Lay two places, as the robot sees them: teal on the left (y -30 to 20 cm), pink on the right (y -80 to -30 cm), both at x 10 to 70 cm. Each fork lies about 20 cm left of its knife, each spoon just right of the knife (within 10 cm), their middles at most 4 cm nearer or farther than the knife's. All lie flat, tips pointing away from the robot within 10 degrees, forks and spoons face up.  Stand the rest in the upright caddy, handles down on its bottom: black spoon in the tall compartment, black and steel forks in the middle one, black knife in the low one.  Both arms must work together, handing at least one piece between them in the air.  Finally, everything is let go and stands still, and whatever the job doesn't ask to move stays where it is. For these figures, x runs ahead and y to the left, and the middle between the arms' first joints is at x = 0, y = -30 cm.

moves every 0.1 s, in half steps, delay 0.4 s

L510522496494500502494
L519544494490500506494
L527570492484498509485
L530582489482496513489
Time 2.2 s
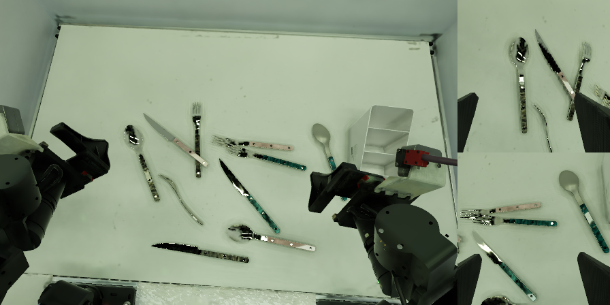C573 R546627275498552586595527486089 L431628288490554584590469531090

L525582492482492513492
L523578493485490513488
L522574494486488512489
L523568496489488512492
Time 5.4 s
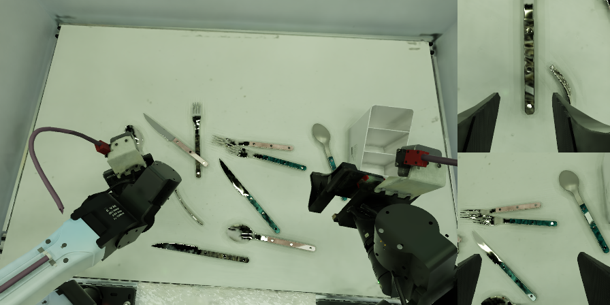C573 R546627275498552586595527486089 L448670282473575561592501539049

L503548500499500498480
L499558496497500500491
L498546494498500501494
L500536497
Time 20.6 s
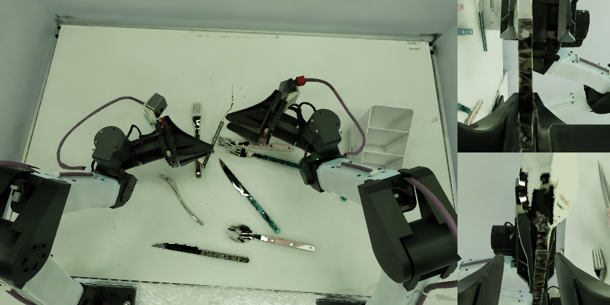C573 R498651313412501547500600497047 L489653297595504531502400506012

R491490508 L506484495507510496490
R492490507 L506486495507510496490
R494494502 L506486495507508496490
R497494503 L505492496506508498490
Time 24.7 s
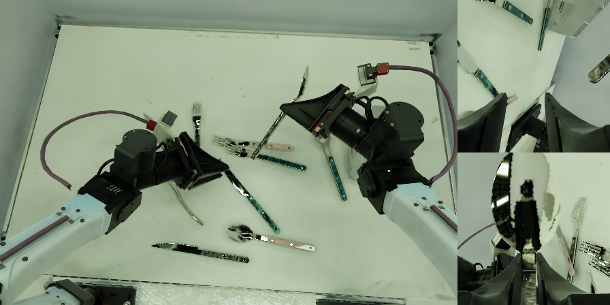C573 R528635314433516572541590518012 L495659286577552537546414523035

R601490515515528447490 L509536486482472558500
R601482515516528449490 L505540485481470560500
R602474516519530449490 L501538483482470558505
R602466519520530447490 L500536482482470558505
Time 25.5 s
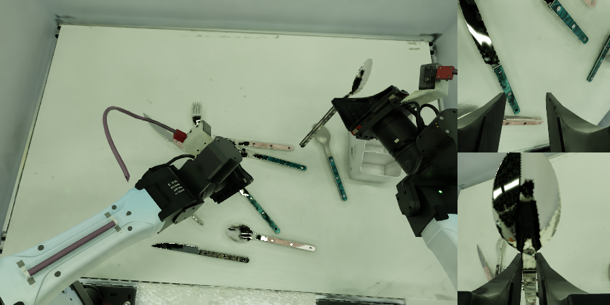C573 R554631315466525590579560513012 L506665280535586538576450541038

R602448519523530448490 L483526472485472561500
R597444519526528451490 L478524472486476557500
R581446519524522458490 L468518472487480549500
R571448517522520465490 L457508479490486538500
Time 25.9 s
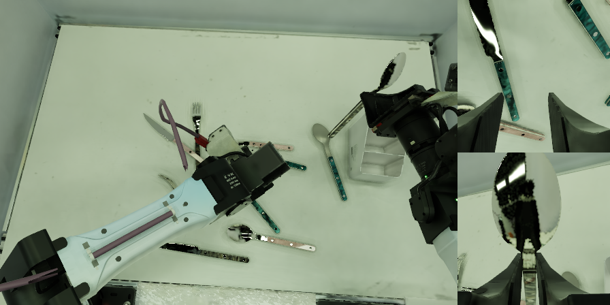C573 R567627316484522596591540506012 L513669278510594533581473552041

R561452515520516469490 L456500486494490527500
R553456515519514473490 L461494492499494520500
R549460513517514477490 L470494497501496513500
R543466513516512478490 L477494499501496510500
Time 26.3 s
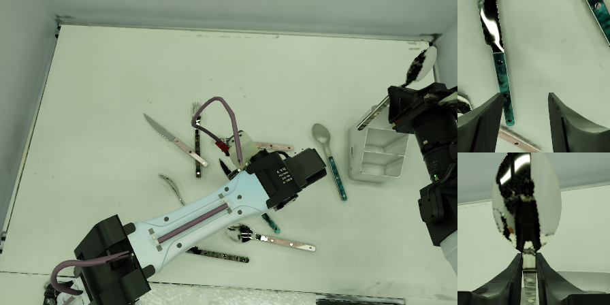C573 R579624317499517598598521498012 L517673275489595528580492560041

R535474512512510484490 L482494500502496509500
R533478511511508485490 L484494500501498507500
R533482511509508486490 L490496501
R535484509508510485490 L496496501
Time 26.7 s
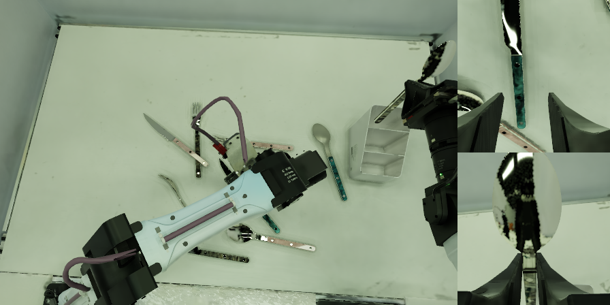C573 R584620318505511599599511493012 L513673274482595525579498562041

R535486509508510485490
R529490509506508489490
R525494510505506490490
R522498510503506495490
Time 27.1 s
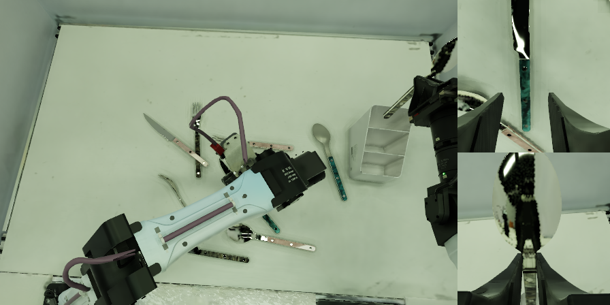C573 R587617319508507599599507491012 L511672274479594525578501563041

R519500510503504495490
R518502508502504496490
R518500508502504496490
R515502508
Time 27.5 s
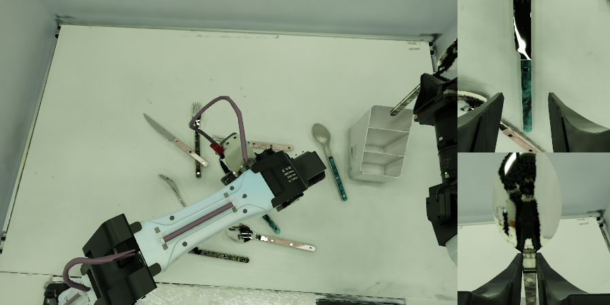C573 R589616319511505599599503489012 L511672274478594525578501563041

R509502508
R504498505
R501492502
R501490502
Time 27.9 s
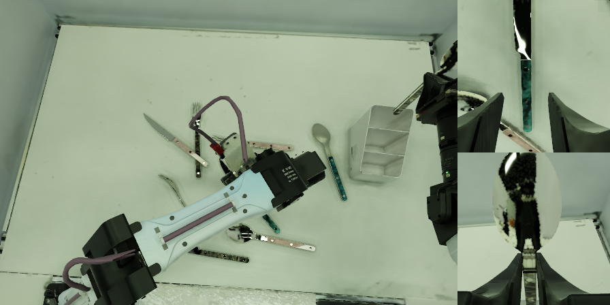C573 R590616319512504599599502488012 L511672274478594525578501563041

R500492500
R500492500
R500494500
R500494500
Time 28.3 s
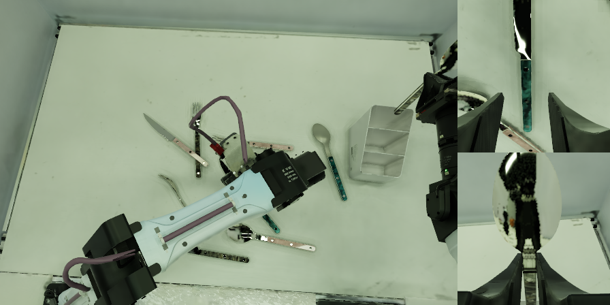C573 R591617320512504599599501487012 L511672274478594525578501563041

R500494500
R500494500
R498494501
R500514500
R499536498
R497568497
R498606494
R498614494493500501490
R496612493 L502516496
R496598493 L503532492
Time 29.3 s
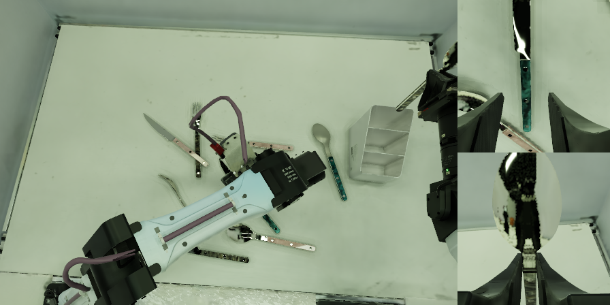C573 R591615320513501599599501487012 L511672274478594526578501563041

R495570491 L501532492
R495572491 L495548486500500503495
R494566490 L492552485498500504495
R494556490 L492548485
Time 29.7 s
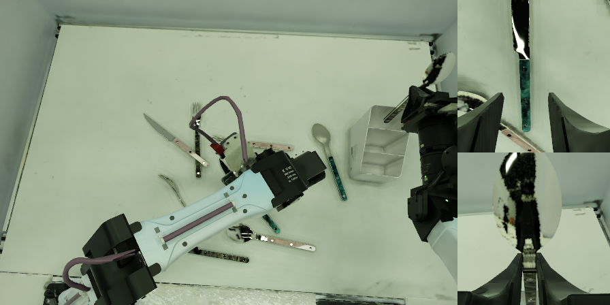C573 R591630320513504599599501487012 L512672274479594526578500563041

R492564488 L494542490
R492556488 L493542492
R492552488 L488546489497498505500
R492546485 L488540489497498505500
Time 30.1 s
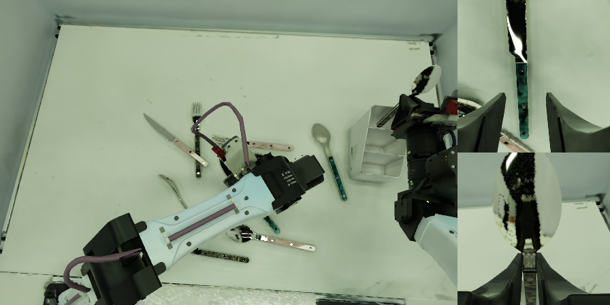C573 R591639320513502599599501487012 L512677273480594526578499562037

R492542485 L488540489497498505500
R491538484 L487540488498498507500
R492542485 L484540488497498508500
R491550484493498501490 L484540488497500508500
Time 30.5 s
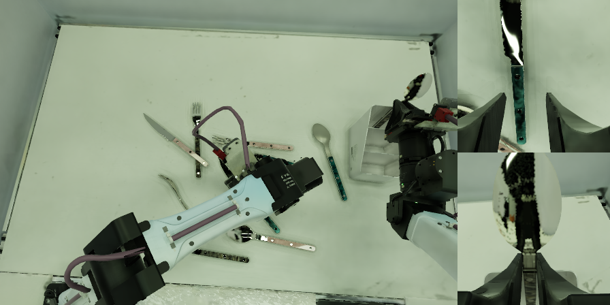C573 R592645320513502599599501487012 L513679274481594527578497562037

R491552484492498499490 L484540488497500508500
R491548484493498501490 L484540488497500508500
R491544484494498500490 L484538488497500508500
R491540484493498501490 L484534488497500508500
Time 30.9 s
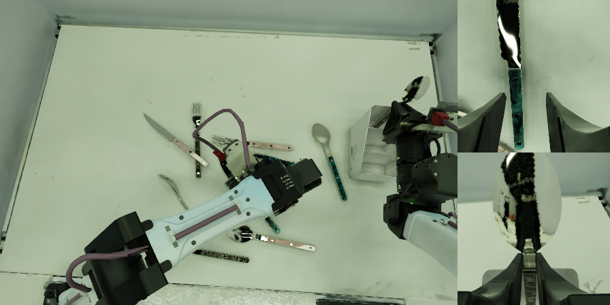C573 R592647320513500599599501487012 L513681274482594527578497563037

R491534484493498501490 L481532487495500510500
R491534484490498501490 L481528487495500510500
R490534482490498501490 L481528487495500510500
R490534482490498501490 L484524488497500508500
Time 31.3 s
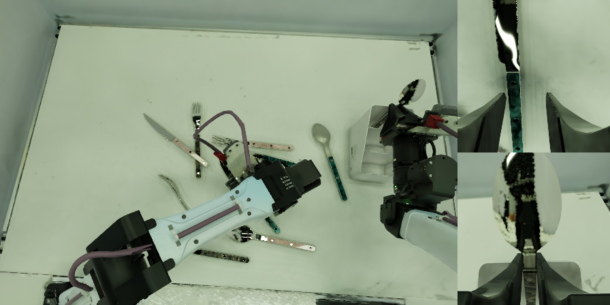C573 R592649320513499599599501487012 L514683274482594528578496563037

R491534484490498501490 L489514491
R493522492493498501490 L496504495
R496510498 L497502497
R497506500 L497502497
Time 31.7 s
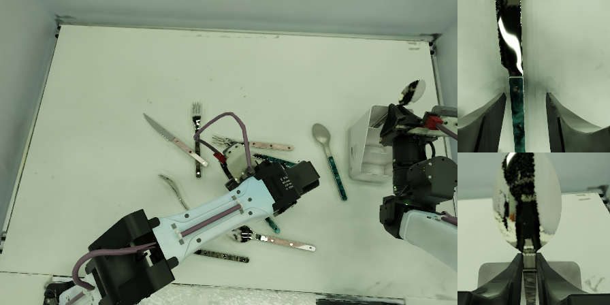C573 R591650319513500599599501487012 L513685273480594527578499563037

R497506500 L497502497
R497506500 L497502497
R499506498 L497502497
R500506500 L497502497
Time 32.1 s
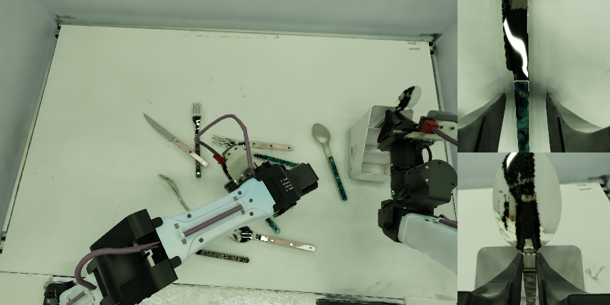C573 R591653318513502599599501487012 L512686273479594526578500563037

R500506500 L496502498
R500504500 L496502498
L497502497
L497502497
L497502497
L497502497
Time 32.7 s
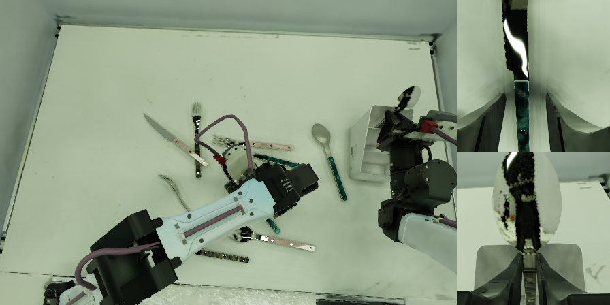C573 R591653318513503599599501487012 L512686273479594527578499563037

L496502498
R498498501503500500519 L497502497498500501464
R498498501503500500519 L497502497498500501464
R496480480503500500517 L497484500497500500476
R494460457 L496466498498500501489
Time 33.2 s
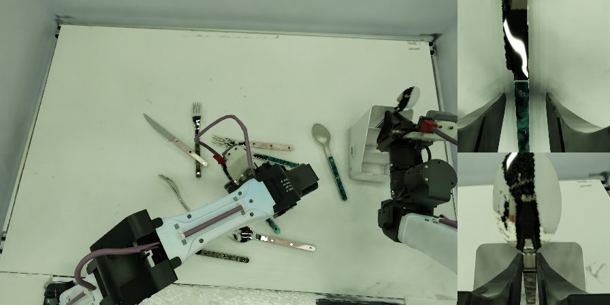C573 R591654318513504599599501487012 L512686273479594527578499563037

R485458431492496499500 L496438498498500501489
R476460418480490499500 L496408498498500501489
R478486439479490500500 L503410503
R476538436460486500500 L511422506502500493490
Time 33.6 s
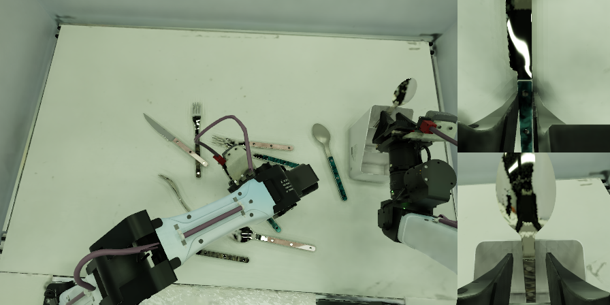C573 R591654317513504599599501487030 L512686273479594527578499563012

R473586433442484501500 L505442503502500493490
R466604418431480500506 L505450503502500493490
R460586410435478499506 L511450506503500492490
R459584411432478498507 L512450508505500490490
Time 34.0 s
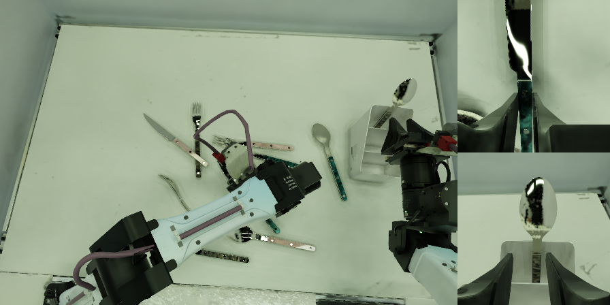C573 R587641307509501600600499491030 L511681272476594525578503563012

R457588415431478500500 L515452508505500490490
R452586425431476500505 L512460508505500490490
R450574434436476497500 L508472506502500493490
R456554450452480500500 L503490503
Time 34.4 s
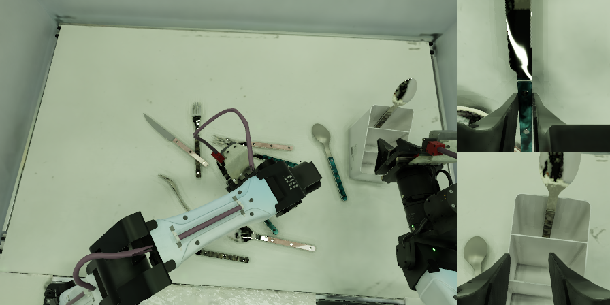C573 R583648298501524597600496500036 L510680271474594524578505563012

R461548462459482499500
R469542471465486499500 L500508500
R467536478469486498500 L500508500
R471526483475488498500 L500508500
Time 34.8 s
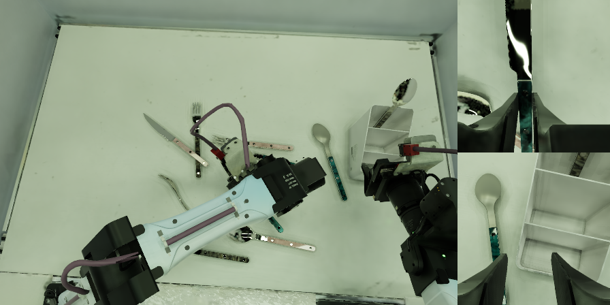C573 R577659288492551586599497511040 L512674272479594526578500563012

R481516487482492497500 L500508500
R488510492485496498500 L500508500
R489508496487496498500 L500508500
R489508499487496498500 L500508500
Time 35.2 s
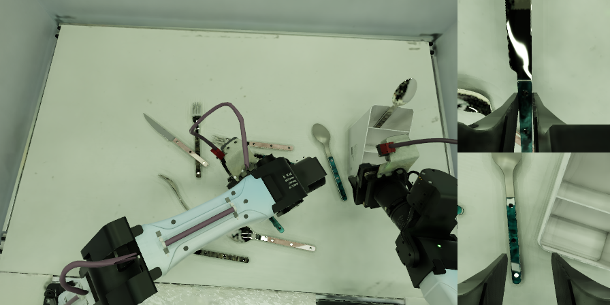C573 R572666284486565575598499519040 L512674272479594526578500563012

R489508499487496498500 L500508500
R489508499486496496500 L500508500
R492502499490498495500 L500508500
R496498498493498495500 L500508500
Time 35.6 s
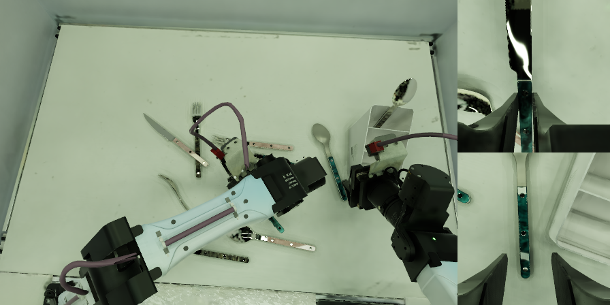C573 R570669283483570570597501523040 L512674272479594526578500563012

R500496497 L500508500
R502494499 L500508500
R503494500 L500506500
R503492500 L500504500
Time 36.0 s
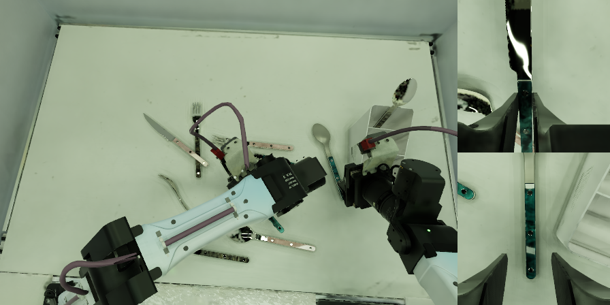C573 R568671283482573566597502525040 L512674272479594526578500563012

R501494502
hold
hold
hold
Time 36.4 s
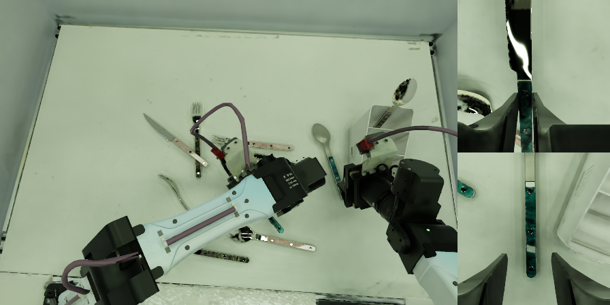C573 R568671282482574565597501525040 L512674272479594526578500563012

hold
hold
hold
hold
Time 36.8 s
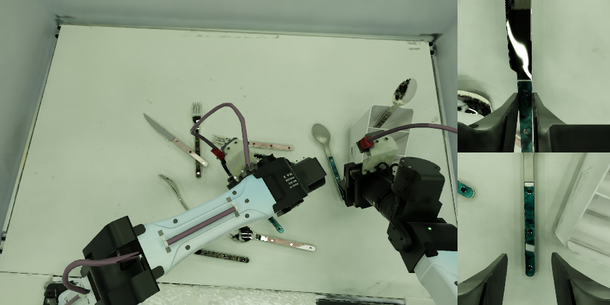C573 R568671282483574565597500525040 L512674272479594526578501563012

L476500503502506499490
L449500505502512499490
L420498503501520502490
L411476514505522496490
L419462526508524488490
L420464527509526486490
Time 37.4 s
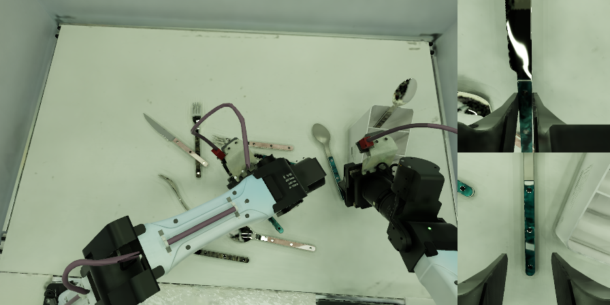C573 R568671282483575564597500525040 L511676271478594525579502562012

L419474523508530491490
L418484522508530493490
L418486519508532493490
L415488519508532493490
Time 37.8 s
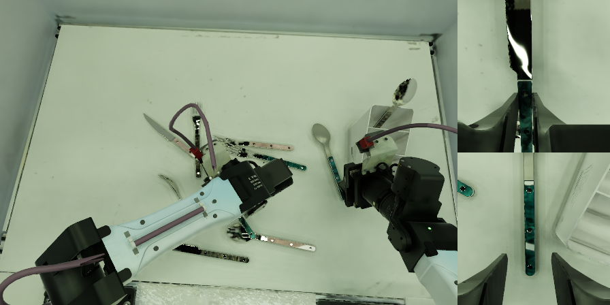C573 R568671282483575564597500525040 L496677271479594525584505554012

L415486519508532493490
L418484519508532493490
L418488519506532495490
L418490516506532495490
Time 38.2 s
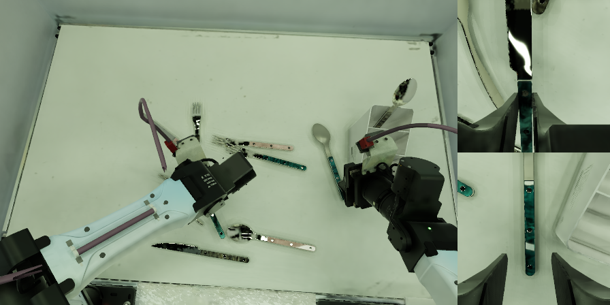C573 R568671282483575564597500525040 L481676272483595528590504543012

R498510501 L417492515506532495490
R500522500 L416492513506534495490
R500532500 L417492515506534495490
R500530497 L447494512506528495490
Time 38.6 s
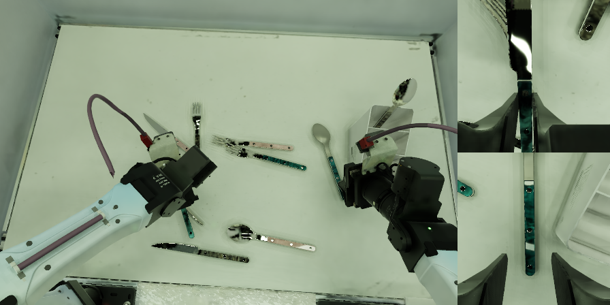C573 R568671282483575564597500525040 L466676274487595530595503531012

R499538490498500501496 L447496512505528496490
R499542487 L443498510505530496490
R499548487 L426498509505532496490
R499550487 L417508512506530498490
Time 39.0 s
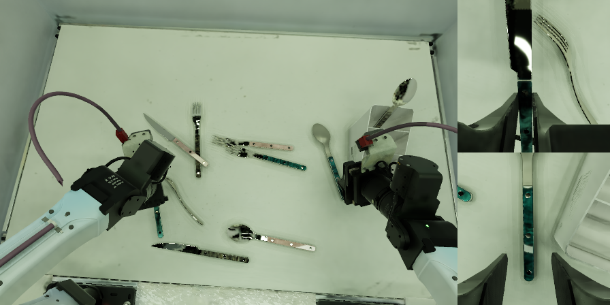C573 R568672284483574565597500525040 L451675275492595531598502520012

R498546489 L432514514507534496490
R499540490 L450524512507532496490
R499528490 L472518511507526496490
R499526490 L489520512509520495490
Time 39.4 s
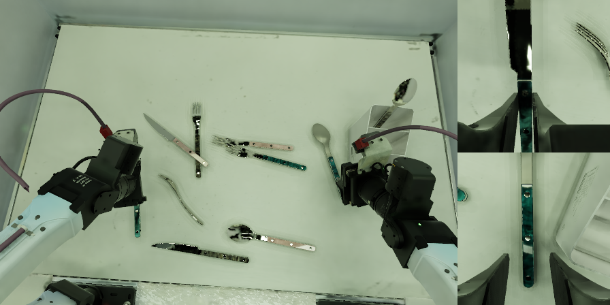C573 R568676284483574565597500525037 L440675276495595531599502510012

R499524490 L501520513510514494490
R499526487 L501526513509508495490
R498526486 L499528511507504496490
R498524486 L501526513507502496490
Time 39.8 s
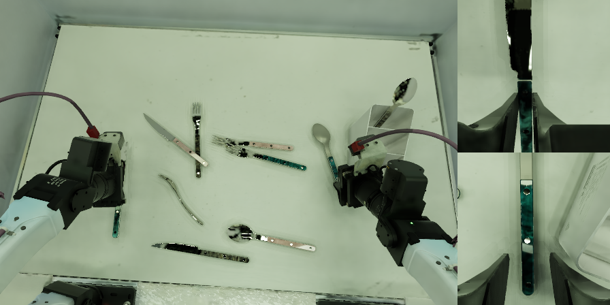C573 R568680284483574565597500525037 L431679276498595530600503499012

R498524486 L501524510506500495490
R500526484 L502524509506500495490
R498526483 L502522509506498495490
R498524483 L502522509505500496490
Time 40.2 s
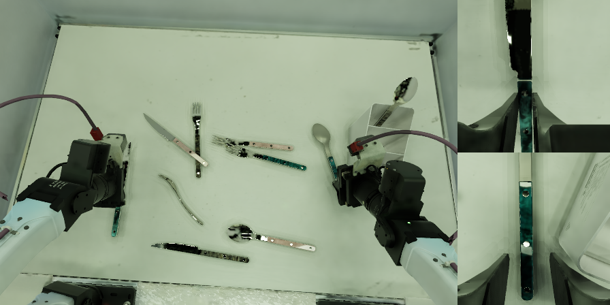C573 R568682284483574565597500525037 L430682276500595531600502495012

R498520483 L502516506505500496490
R498518483 L502510506505500496490
R498518483 L502506506505498496490
R498518483 L502504506505498496490
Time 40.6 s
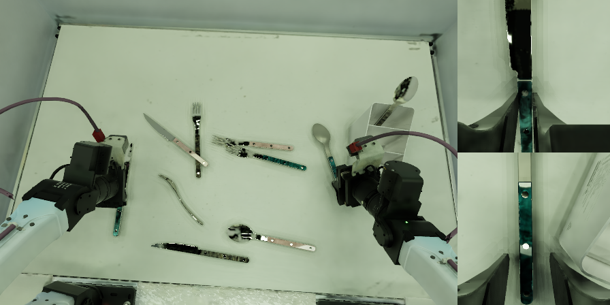C573 R568683285483574565597500525037 L430685277500595532600502494012

R498516483 L501504504505498496490
R499510490 L501504504505498496490
R499502496 L501504502
L500504500
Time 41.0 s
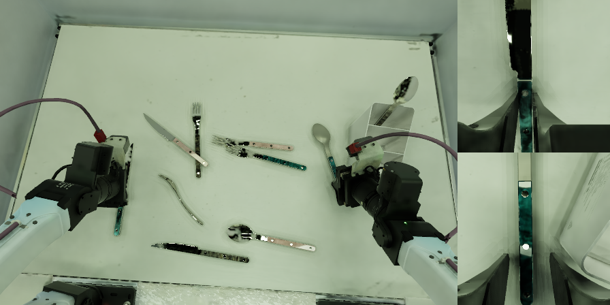C573 R568684284483574566597500525037 L430686277500595532600502494012

L500504497
L502504496
L500504497
L500504497
